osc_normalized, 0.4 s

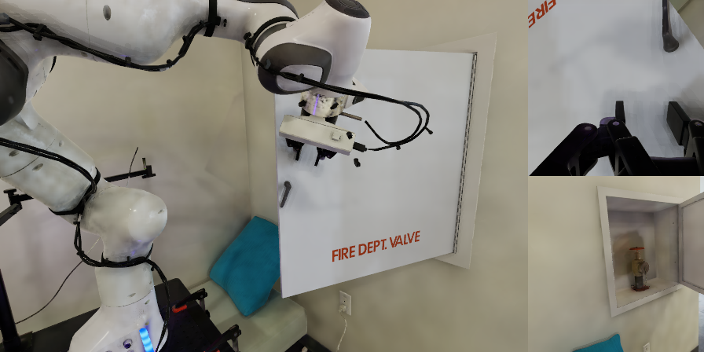R 414 -176 431, 36 58 -74, -59 75 30, 44. Camera -68 -633 526, 59 78 -20, 79 -61 -5

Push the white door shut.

[0.108, 0.271, -0.002, 0.015, 0.005, -0.072, 0.00]
